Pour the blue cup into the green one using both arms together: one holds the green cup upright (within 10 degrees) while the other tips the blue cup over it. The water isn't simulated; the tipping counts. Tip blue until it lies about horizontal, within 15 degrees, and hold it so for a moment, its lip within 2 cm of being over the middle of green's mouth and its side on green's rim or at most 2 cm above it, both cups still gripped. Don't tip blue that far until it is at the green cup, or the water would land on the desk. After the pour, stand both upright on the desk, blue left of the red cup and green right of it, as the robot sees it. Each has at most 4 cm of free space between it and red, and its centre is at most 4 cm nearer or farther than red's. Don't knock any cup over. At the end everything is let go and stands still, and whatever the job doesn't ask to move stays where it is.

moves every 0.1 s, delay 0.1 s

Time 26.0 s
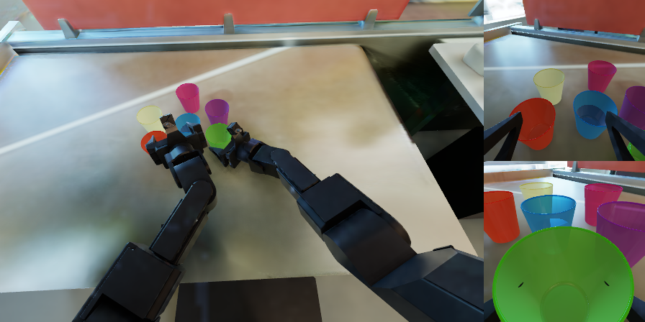C560 R480643351420526554556500583069e563599270 L453617341453526584588501548091e442609237

R499501498
R505489495
R512478492500499500500
R520470489501497502500
R524468491502496502500
R524466494503496502500
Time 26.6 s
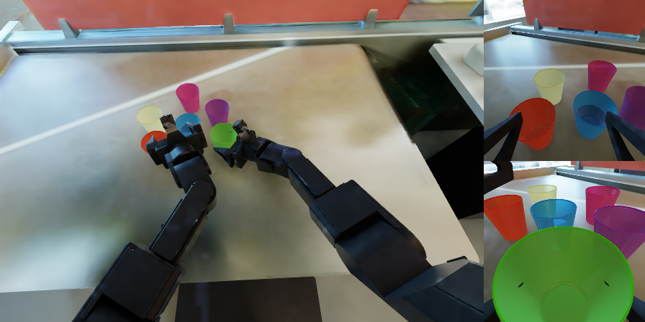C560 R486638348418529550553501585069e570601266 L453617341453526584588501548091e442609237

R525469493503495502500 L501501501
R526472491502494502500 L503501501
R528476491501494501500 L504502502500499500500
R530476493502494500500 L511505506500496500500
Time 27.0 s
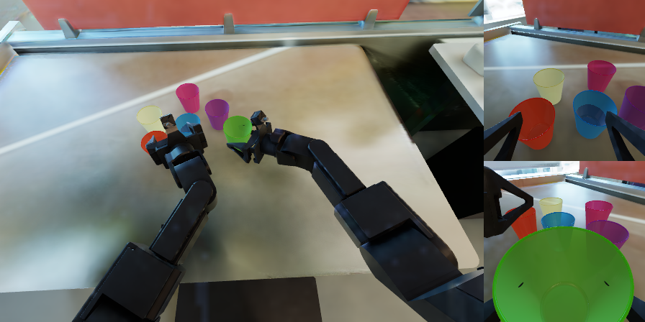C560 R496627344414527543545502589069e581600263 L453617341453526584588501548091e443609237

R530476493502494500500 L519507510500494500500
R529475494502495501500 L524510513499495500500
R526476497502497501500 L524508521501494500500
R523478498502497500500 L524511524501493501500
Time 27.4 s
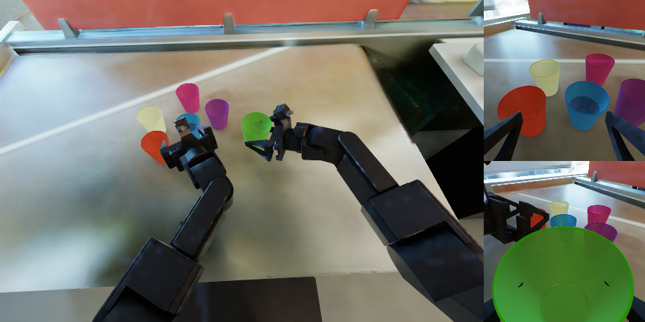C560 R508620341410527535537502593069e591597261 L460621342448526581584500554091e452610240

R513485499 L518524524499495499500e526493531
R505491503 L506531523e511493527
R498493503 L490528523499499504500
R497493503 L486528521498499502500
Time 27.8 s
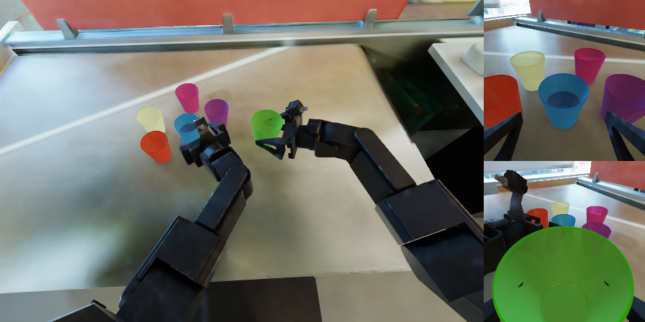C560 R513617340410528533535501594069e595595260 L466630349445526579582498558091e461608249

R497493503 L487517515
R497493503 L491512515
R497494502 L493510517e496493520
R498496501 L491510517e495493522
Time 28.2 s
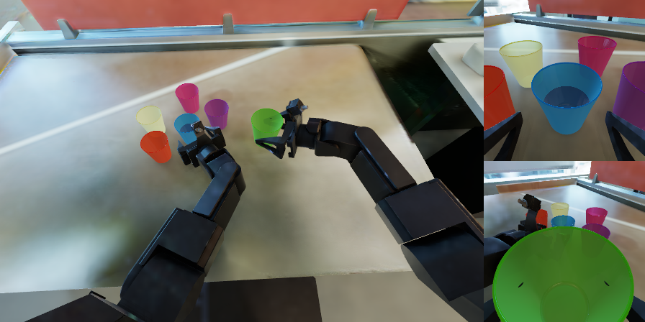C560 R513616340410527533535501594069e595595261 L462639353444527578581499558091e460607252

R499498500 L492504517501501503500
L490502512
L488503509
L487502511
